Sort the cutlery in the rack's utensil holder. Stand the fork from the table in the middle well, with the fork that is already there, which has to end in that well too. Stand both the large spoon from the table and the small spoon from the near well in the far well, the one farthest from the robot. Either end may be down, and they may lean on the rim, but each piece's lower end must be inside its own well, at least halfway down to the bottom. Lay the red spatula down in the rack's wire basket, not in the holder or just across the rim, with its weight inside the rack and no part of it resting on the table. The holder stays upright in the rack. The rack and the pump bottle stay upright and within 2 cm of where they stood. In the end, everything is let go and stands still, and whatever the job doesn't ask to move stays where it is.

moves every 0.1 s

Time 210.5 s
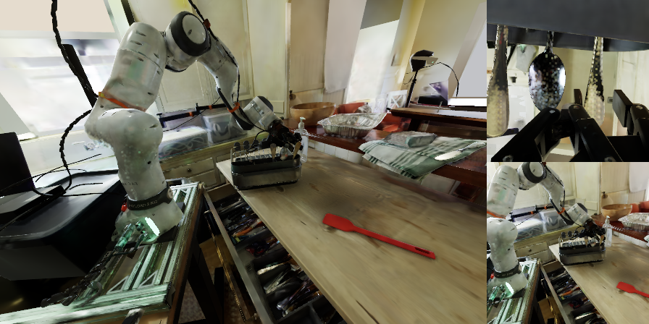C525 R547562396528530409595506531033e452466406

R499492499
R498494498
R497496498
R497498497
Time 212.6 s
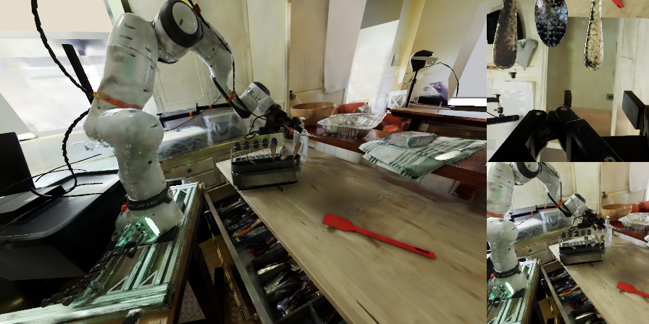C525 R546545401528531409595506531052e448460401

R525486470506498504500
R522498470505498503500
R524505467506497504500
R524507468508496504500
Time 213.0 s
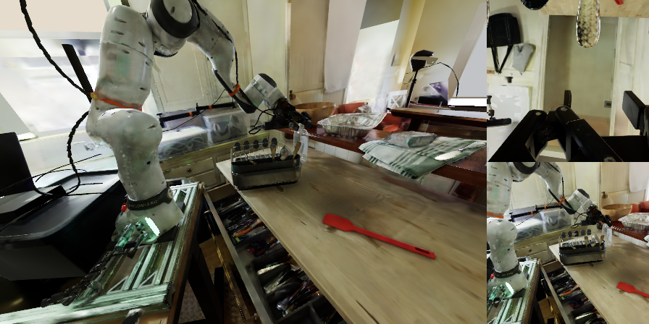C525 R553542391528535411594508533052e448456395

R526507466509495505500
R521505472508496504500
R521504470509496505500
R523504470510495505500
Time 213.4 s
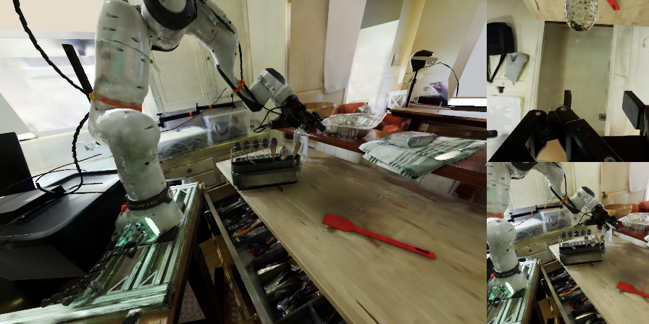C525 R560542382528543414593510536052e449453389

R526504466511494506500
R521504472509495505500
R521505471509495505500
R523506471510495506500
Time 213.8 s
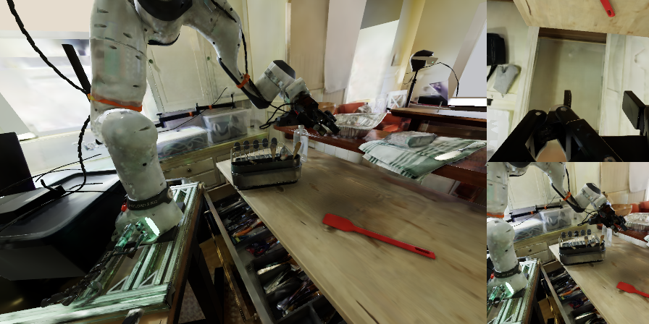C525 R566542372529551419591512540052e450451383

R526507468511494506500
R521507473510495505500
R520510472512496506500
R520514473513495507500
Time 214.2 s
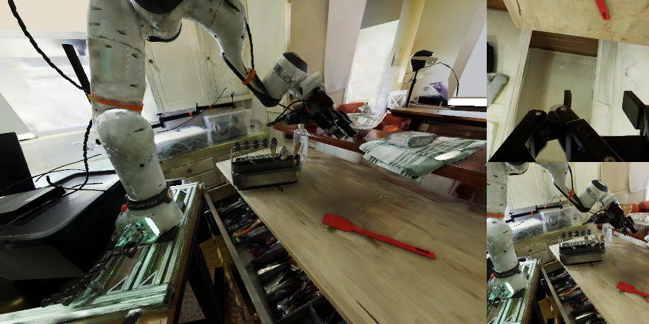C525 R574543362530559425588514546052e452450378

R523518471515495508500
R519516477513496506500
R520519476514496507500
R522522477515495508500
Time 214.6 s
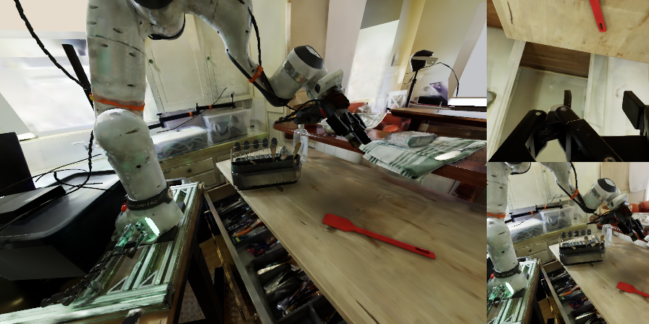C525 R579547353529570434584515552052e454450373

R526525475516494509500
R529529472516494509500
R532534473516494509500
R532536476515494508500
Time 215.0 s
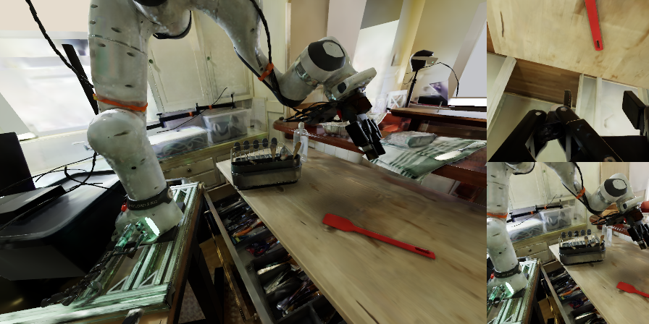C525 R583554343524582448578515560052e459451368

R533540479515494508500
R533543480515494508500
R532542481515494508500
R533543480515494508500
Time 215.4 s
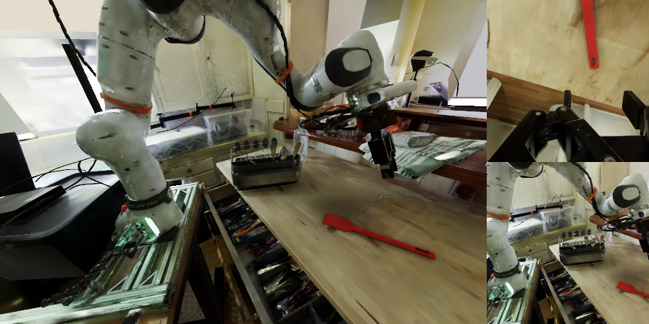C525 R588564336518591463573513568052e467457363

R533545480516494508500
R532544481515495508500
R531546480515495508500
R530548481516495509500
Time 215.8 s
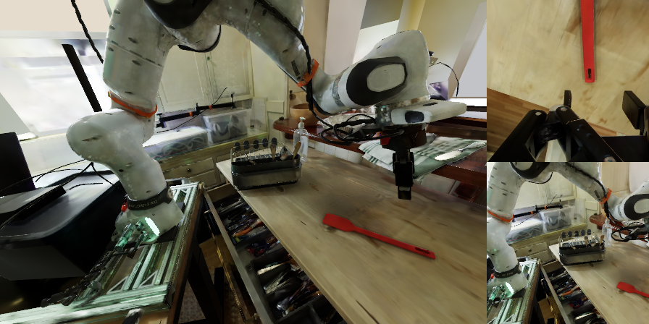C525 R593574329512597478566509574052e475465356

R529546483515495509500
R528547484514496509500
R526545487513497507500
R524543491511498506500
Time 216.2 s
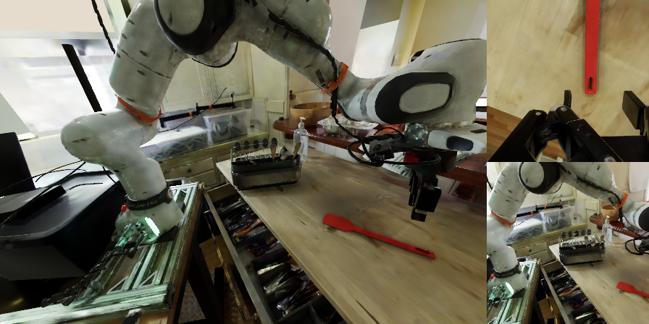C525 R597584324504599490561505579052e483476348

R522539493510498505500
R519533496508499504500
R517529499507500502500
R514526501505501501500
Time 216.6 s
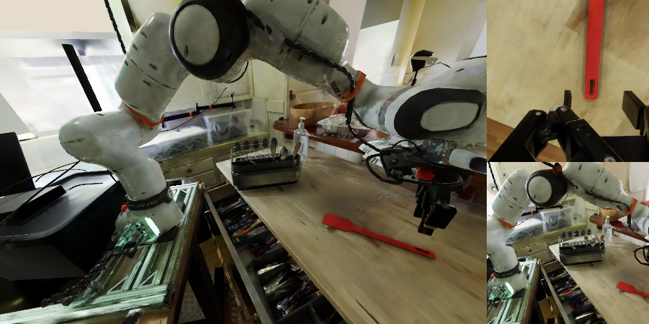C525 R601591321501600496559503581052e488485344

R511524502504501501500
R508523503504502501500
R507522503504502501500
R507522502504502501500
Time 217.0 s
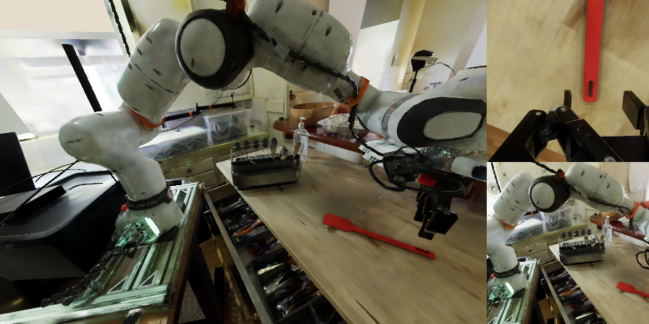C525 R602594321500600497559502581052e489488344

R506521501503502501500
R506518502503502501500
R505515502503502500500
R505513503503502500500
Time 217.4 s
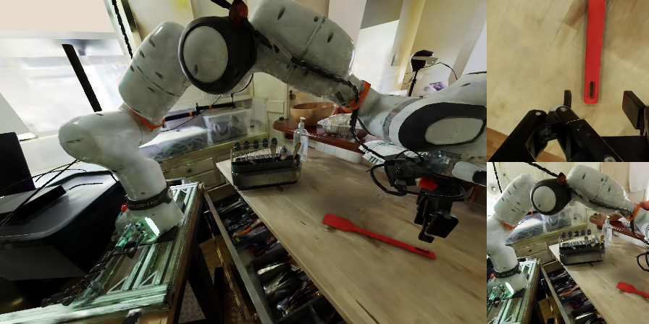C525 R602596321500600498559502581052e490490343

R504512503503502500500
R504512503503502500500
R504511502
R503509501
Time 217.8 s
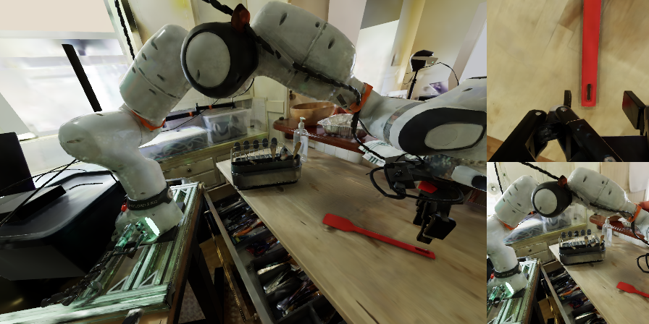C525 R603598321500600500560500580052e491492343

R502505500
hold
R500498499
R499497499
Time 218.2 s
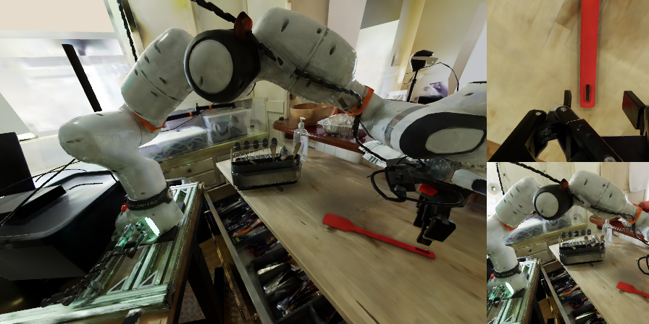C525 R604600322500600501560500580052e491494343

R499497499
R498499500
R498499500
R498499500
R498499500
R498499500
R498499500
R498510500
R498520500
R498520500
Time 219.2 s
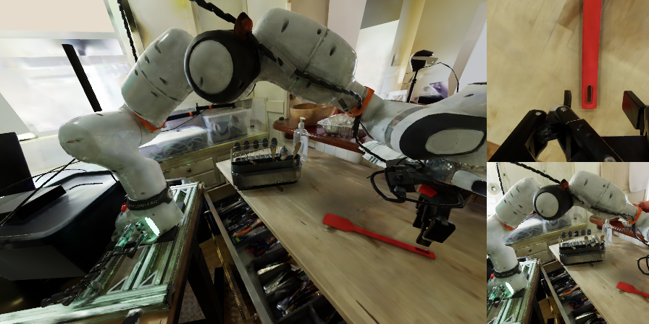C525 R603601321499600501560500580052e491495343

R500524500
R503524499
R505523499
R506520499
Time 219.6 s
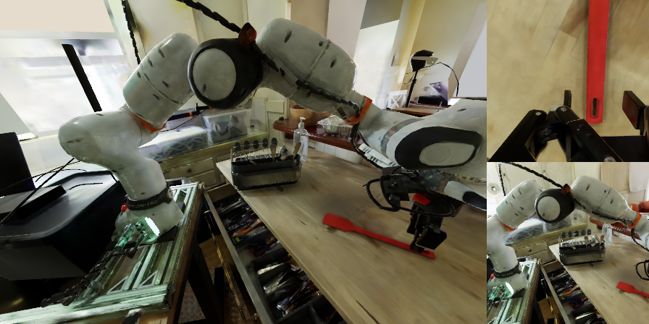C525 R601607322498600501560501580052e492497343

R507518498
R508515498
R509512498
R509511498
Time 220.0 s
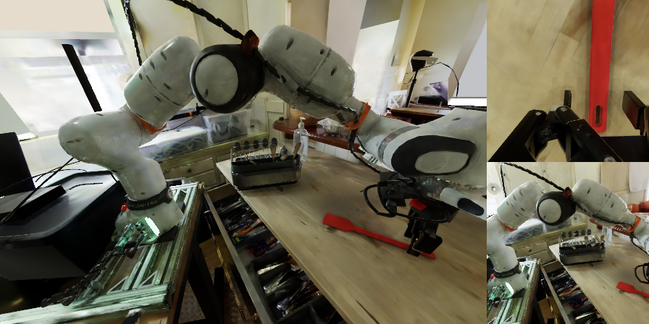C525 R601610322497600501560501580052e493499343

R510511498
R510510498
R510510498
R509509498
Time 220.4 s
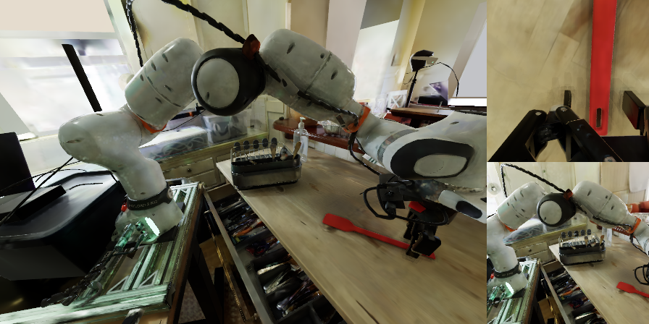C525 R601612322497600501560501580052e493500342

R509509498
R509508498
R509506498
R509505498
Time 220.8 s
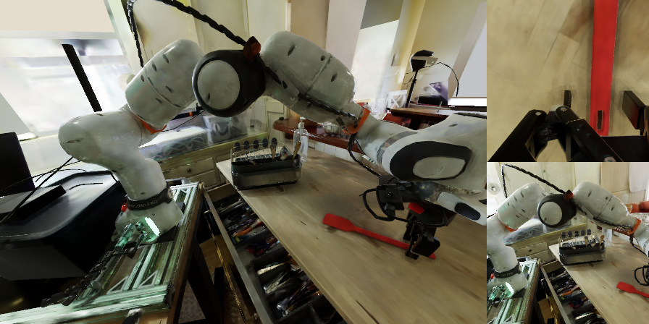C525 R601613322497600501560501580052e493501342

R510505498
R509505498
R508505499
R505504499
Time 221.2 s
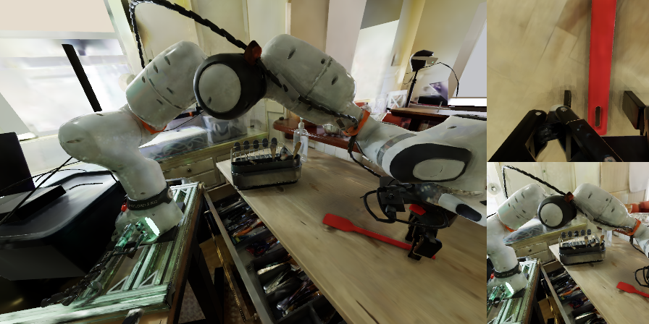C525 R602614321499600500560500580052e493502342

R503502500
hold
hold
hold
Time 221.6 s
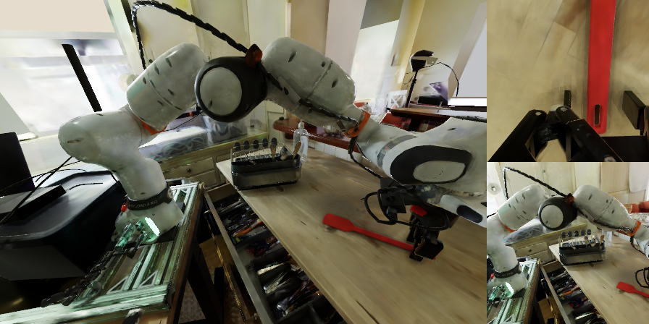C525 R603614321500600500560500580052e493503342

hold
hold
R499500501500499501460
R499500501500499501460
R499499500500499501460
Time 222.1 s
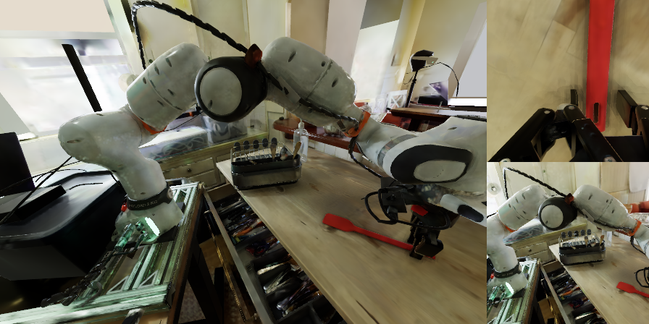C525 R604614321500600500560500580036e493503342

R498501501500499501460
R497502501500499501468
R497502501500500501477
R497502501500500501479
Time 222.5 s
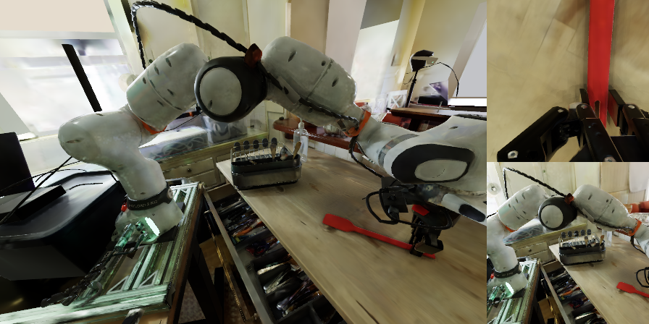C525 R604613321500600500559500580021e493503342

R497502501500500501479
R497502501500500501479
R497502501
R497502501
R497502501
R497502501
R497489501
R497476501
R497453501
R499431499
R495414505499498499490
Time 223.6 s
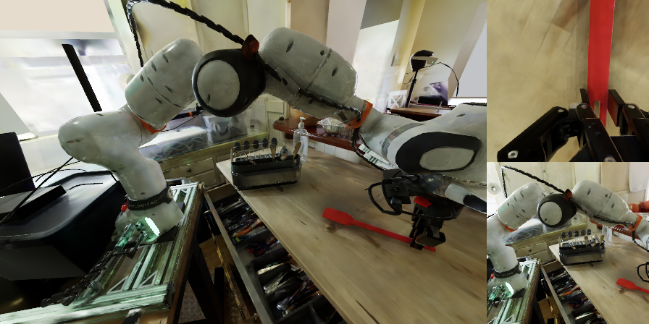C525 R604606322499600501559499581021e492499343

R493429504
R487429511499496500490
R479435522498493500490
R474434532498490500490
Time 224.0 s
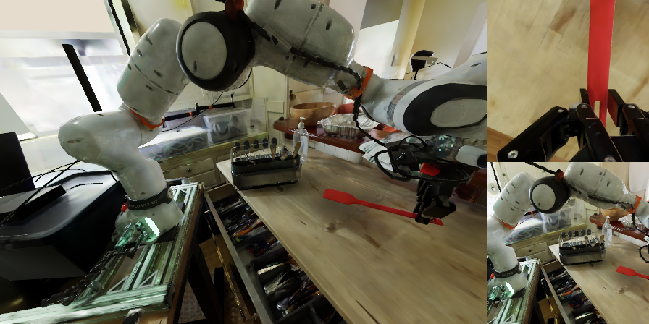C525 R603587327500600502555498583021e488487344

R469432541498488500490
R465430545498487500490
R461430546498486499490
R459432544497487499490
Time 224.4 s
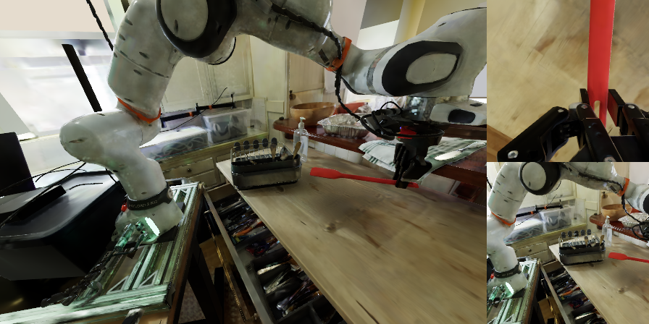C525 R597570343499600502543498590021e481472349

R457437544497487499490
R455441545498487499490
R458451540498489499490
R461459534498491499490
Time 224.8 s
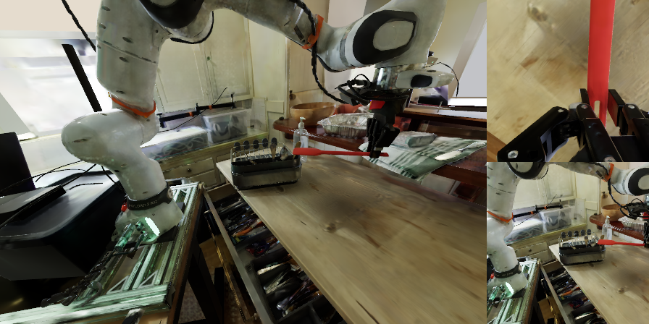C525 R588556359498600502531498595021e471460354

R465465529498492498490
R473474518498495498490
R474476518498495498490
R473477521498495498490
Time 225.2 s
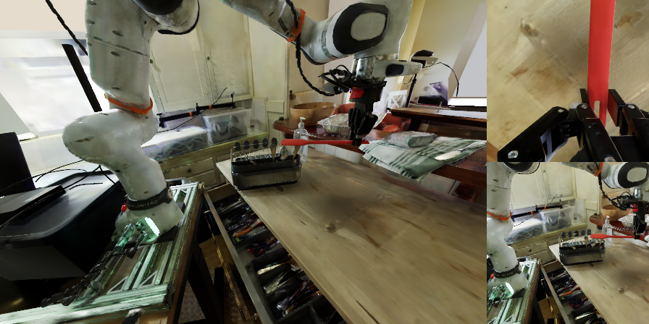C525 R580550369498600502525499597021e465454357

R471476526498494498490
R476478520498496498490
R474480521498496497490
R473481522498496497490
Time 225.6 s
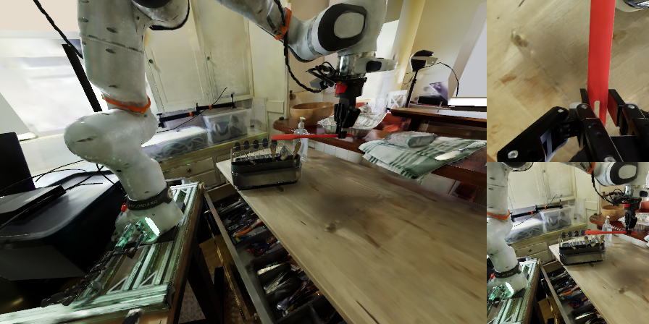C525 R574547379497600502518499598021e460451359

R471482527498496497490
R477484520498498497490
R476486522499498496490
R475488523499499496490
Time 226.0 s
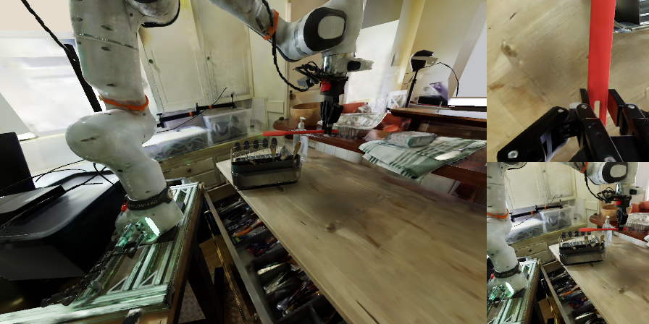C525 R567545388496600501512499599021e455448361

R473490527499499496490
R480490521499500496490
R480492523499500495490
R479494524499499495490
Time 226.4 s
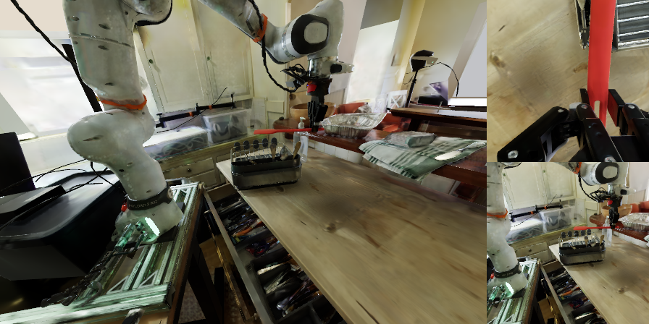C525 R560545398496600501508500600021e451446363

R477496528500499495490
R481494521500500495490
R481496522500500495490
R481499523500499495490
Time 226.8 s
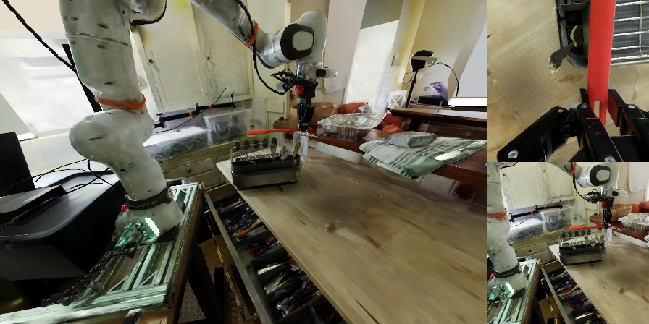C525 R553547408495600500504500600021e449445365

R478502527500499495490
R483500521500500495490
R483504521500500495490
R484507521500500494490
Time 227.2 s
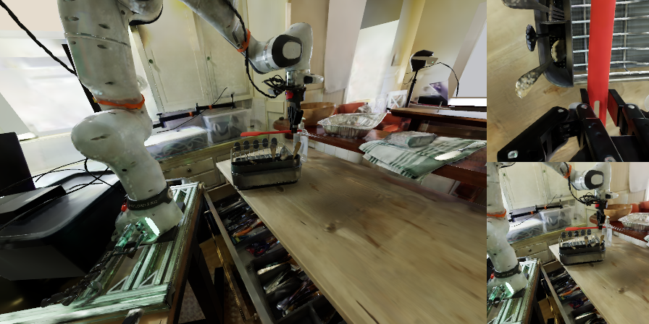C525 R546551417495600500500500600021e447445367

R482511524500499494490
R487508518500500495490
R488513517500500495490
R491518516500500495490
